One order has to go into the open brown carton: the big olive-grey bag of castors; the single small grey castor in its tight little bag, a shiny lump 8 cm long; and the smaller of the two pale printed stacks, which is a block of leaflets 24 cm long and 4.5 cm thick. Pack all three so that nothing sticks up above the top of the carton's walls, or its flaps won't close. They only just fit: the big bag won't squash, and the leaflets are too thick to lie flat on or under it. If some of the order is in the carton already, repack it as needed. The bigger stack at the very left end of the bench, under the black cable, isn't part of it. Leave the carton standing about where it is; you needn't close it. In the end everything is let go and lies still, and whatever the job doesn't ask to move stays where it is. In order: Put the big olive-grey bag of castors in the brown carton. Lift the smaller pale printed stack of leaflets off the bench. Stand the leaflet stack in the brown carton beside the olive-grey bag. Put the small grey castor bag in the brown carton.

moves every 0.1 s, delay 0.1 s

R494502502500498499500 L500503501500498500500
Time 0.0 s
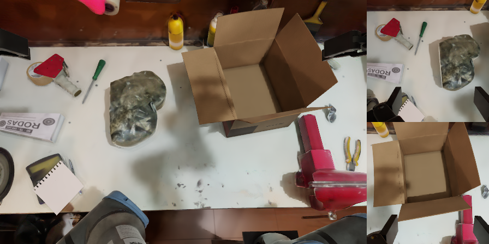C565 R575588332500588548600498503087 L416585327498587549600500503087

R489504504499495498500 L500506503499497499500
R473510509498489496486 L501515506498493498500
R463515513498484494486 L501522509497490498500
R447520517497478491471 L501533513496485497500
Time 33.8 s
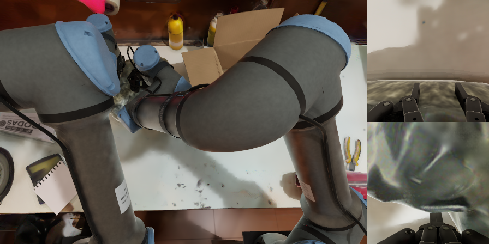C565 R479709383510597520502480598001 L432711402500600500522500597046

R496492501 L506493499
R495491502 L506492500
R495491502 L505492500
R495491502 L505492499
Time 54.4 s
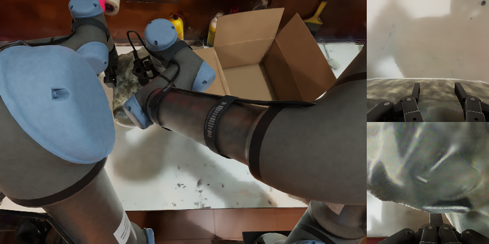C565 R487676374504597522470480593001 L437678379500600499493501600045

R496482501500498501500 L508485499501499499500
R496482501 L508485499
R496482501 L508485498
R495482500 L508485499
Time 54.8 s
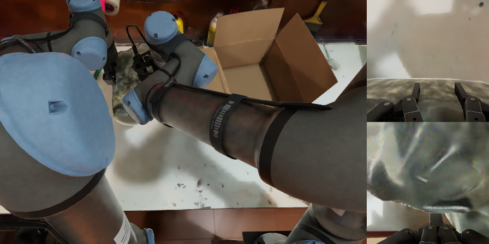C565 R487671374504598522469481593001 L438673379500600500492500600045

R495482501 L508485499
R496482501 L508484499
R496482501501498502500 L508485499500500499500
R496482500 L508485499
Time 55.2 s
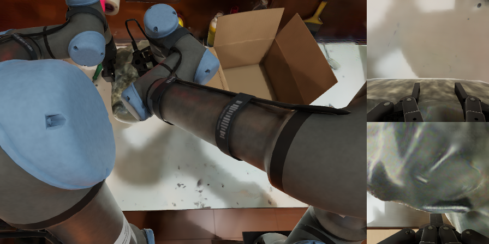C565 R488667374504598522469481593001 L438669378500600500492500600045

R496482500 L508485499
R495482500 L507484499501499499500
R495483501 L507484499
R495484501 L507486499
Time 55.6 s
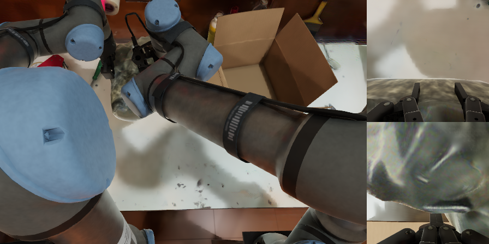C565 R488662374504597522468480593001 L439664378500600500491500600045

R495485500 L507487499
R495488500 L508490499
R495490500 L507492500
R495493501 L507496500
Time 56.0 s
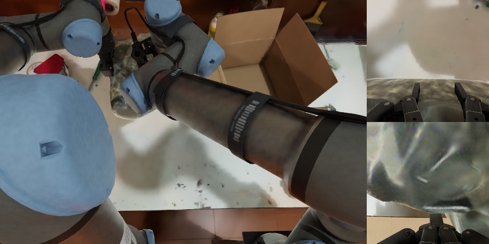C565 R489659374503597522468480593001 L439661377500600500490500600045

R495494501 L507496500
R494495501 L506497500
R494495500 L506498500
R494495500 L506498500
R494495500 L506498500
R494495500 L506498500
R494496500 L506498500
R494496500 L506498500
R494495500 L506498500
R494495500 L506498500
R494496500 L506498500
R494496500 L506498500
R497495501501498502500 L509497500
R500493501 L512496500
R504492502501498502500 L516494500500499499500
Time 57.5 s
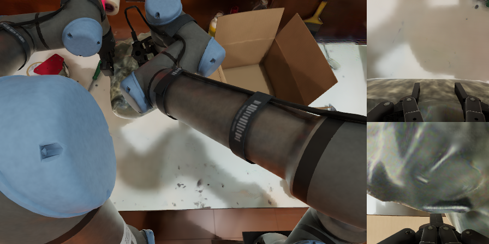C565 R489658374503597522467480592001 L440660377500600500490500600045

R507492502 L518493500
R508492502500498501500 L519493500
R509492502 L521493501501499499500
R507492502 L519493500
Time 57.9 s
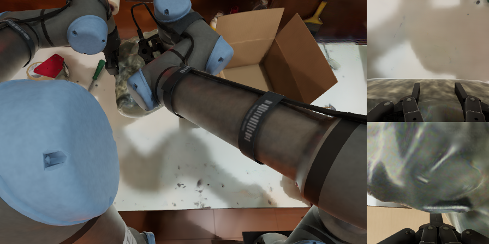C565 R493656375503597522466480592001 L444659377500600499489501599045

R509492502500498502500 L521493501
R507493502 L519494500
R510494502 L522494501500499500500
R507495502 L519495501
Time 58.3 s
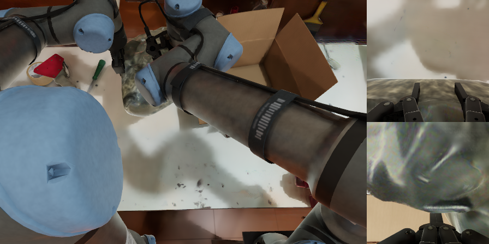C565 R498655376502598522465480591001 L449657378500600500488500599045

R509495502501498501500 L521495501
R508495502 L519497501
R510496503 L522497501
R508496503 L520498502
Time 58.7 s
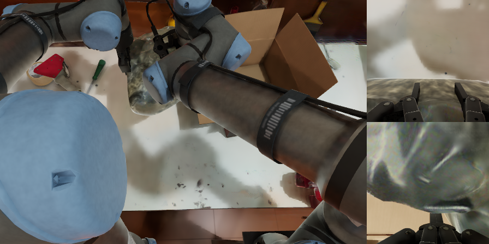C565 R503654376502598522463480591001 L453656378500600500486500599045

R509496503 L522497502501499499500
R508496502 L519498501
R509496502501498501500 L521497501
R508496502 L520498502
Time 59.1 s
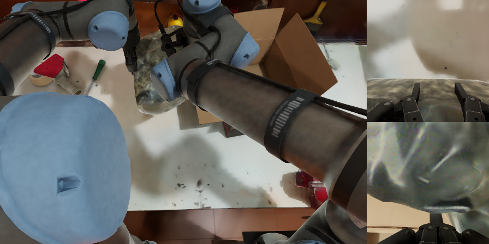C565 R507654377502597522463480591001 L458656378500600500485500599045

R509496503 L522497502
R508496503 L520498502
R509496503 L521497501
R508496502500498502500 L520498501500500499500
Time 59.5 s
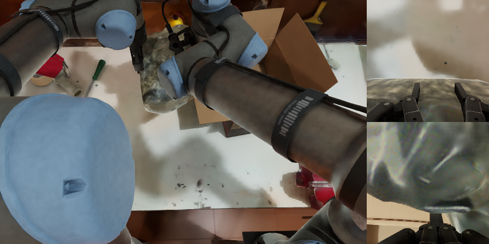C565 R512654378502597523462480590001 L463655379500600500485500599045

R510496502 L522497501
R508496502 L520498501
R509496502 L521497501500499499500
R508496503 L519498501
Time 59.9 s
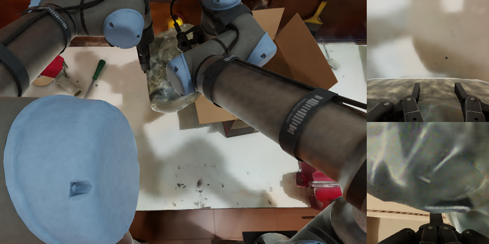C565 R517653379501598522461480590001 L468655379500600500485500599045

R509496503 L521497502
R508497502500498501500 L519498501
R509496502 L521498502
R508497502 L519498501
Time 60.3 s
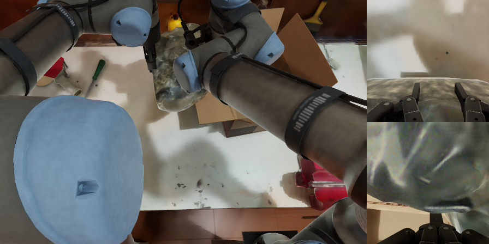C565 R522653380501598522461480590001 L473655380500600500484500599045

R509497502 L521498502
R508497502 L519498501
R509496503 L521497502501499499500
R508496503 L519497502
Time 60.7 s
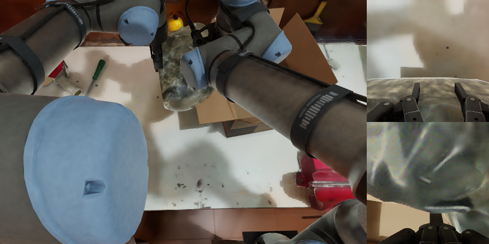C565 R526653381501598522460480590001 L477655380500600500484500599045

R509496503 L521497503
R508497502 L519498503
R509497502 L521498503
R507497502 L519498502
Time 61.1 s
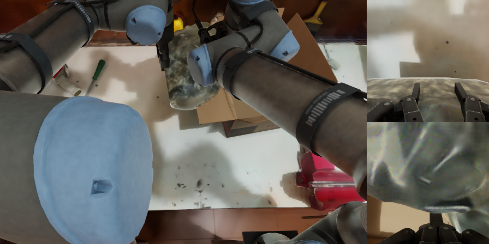C565 R532653382501598522460480590001 L482654381500600500482500598045

R509496503 L521497503
R507497502 L519497502
R509496503 L521497503
R507497502 L519498502
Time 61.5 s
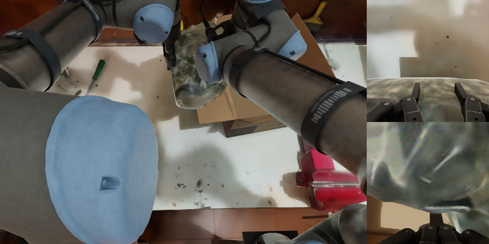C565 R536652382501598522460480590001 L487654382500600500482500598045

R509496503 L521497503
R507497502 L519497502
R509496503 L521497503
R507496503 L519498502
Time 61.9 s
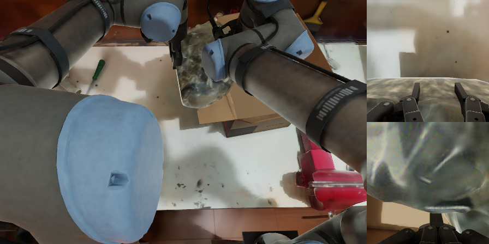C565 R540652383501598522460480590001 L491654382500600500482500598045

R509496503 L521497503
R507496503 L519497502
R509496503 L521497503
R507496503 L519497503
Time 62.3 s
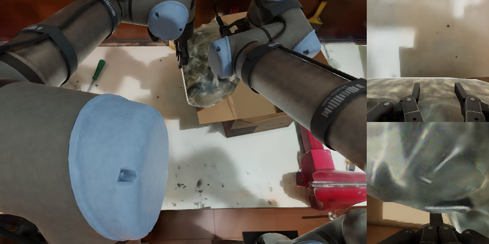C565 R545652384501598522460481590001 L496654383500600500482500598045

R508496504 L520497503
R506496503 L518497502
R508497504 L520497503
R507497503 L519498502
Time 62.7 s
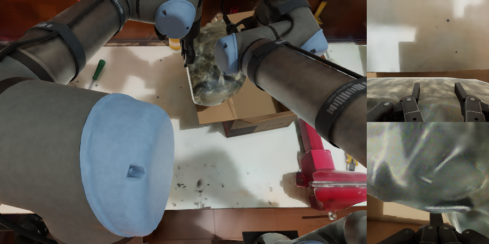C565 R550652385501598522460480590001 L501653384500600500482500598045

R509497504 L521498503
R507497503 L519498502
R508497504 L520497503
R506497503 L518497502
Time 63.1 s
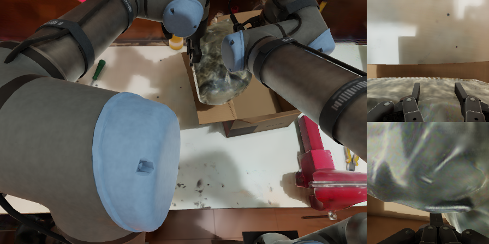C565 R555651385501598522460480590001 L505653385500600500482500598045

R508497504 L520497503
R507498503 L518498502
R508498503 L520497502
R506498503 L518497501500501499500
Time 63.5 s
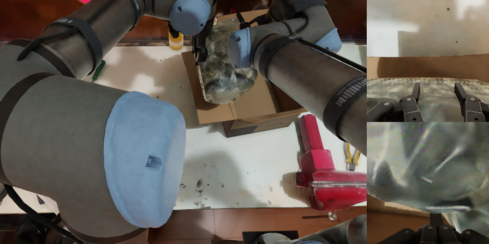C565 R559651386501598522460480590001 L510653386500600500482500598045

R507497503 L519497502
R502497503 L514497501
R503497502 L515497501
R501498502 L513498501
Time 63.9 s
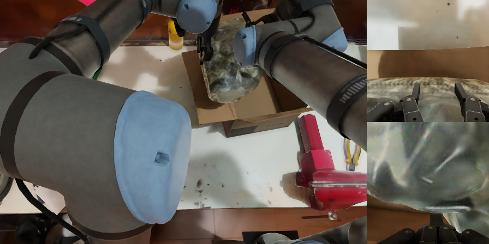C565 R563651387501598522460480590001 L513653386500600500483500599045

R503498502 L515498501
R500498502 L511498501
R500497503 L511497501
R499498502 L511497501
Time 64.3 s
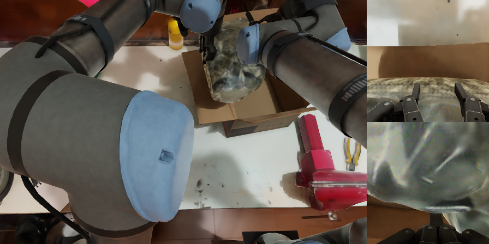C565 R565651387501598522460480590001 L516653387500600500483500599045

R500498502 L512498501
R500498502 L512498500
R499498502 L511498500
R499498502 L511497501
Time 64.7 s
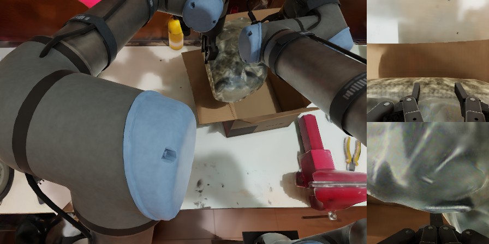C565 R566651387501598522460480590001 L517653387500600500483500599045

R498498501 L510498500
R498498502 L510498500
R498498502 L510498500
R498498502 L509498500
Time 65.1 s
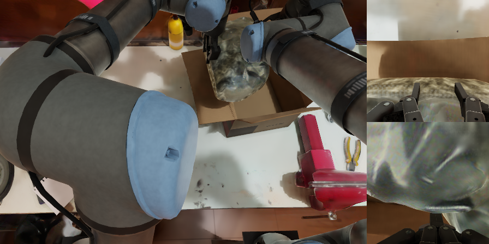C565 R568651388501598522460480590001 L519653387500600500483500599045

R498498501 L509498500
R497498501 L509498500
R497498501 L509498500
R497498501 L509498500
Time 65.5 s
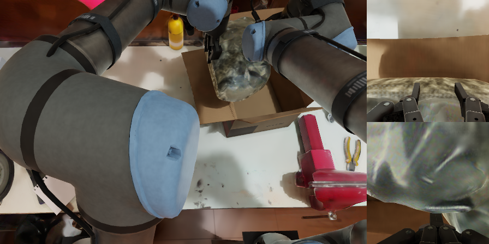C565 R569651388501598522460480590001 L520652387500600500483500599045

R497498502 L509498500
R498498502 L509497500
R497498502 L509497500
R498498501 L509498500
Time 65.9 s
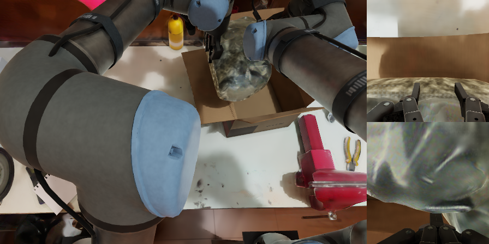C565 R570651388501598522460480590001 L521652388500600500483500599045

R497498501 L509498500
R497498501 L508498500
R495498501 L507498500
R495498501 L506498500
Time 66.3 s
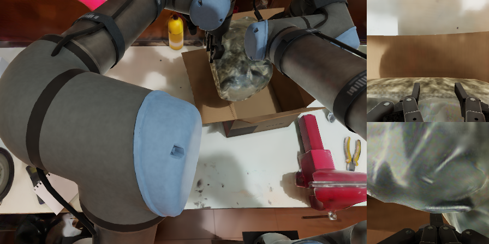C565 R571650388501598522460480590001 L522652388500600500483500599045

R494498501 L506498499
R494498501 L506498499
R494499501 L506498499
R494499501 L506498499
R494498501 L506498499
R494498501 L506498499
R494498501 L506498499
R494498501 L506498499
R494498501 L506498499
R494498501 L506498499
R497499502 L509498500
R500499502 L512499501
R504499504501498501500 L516499502
R506499504 L518498502
R507499505 L519498502
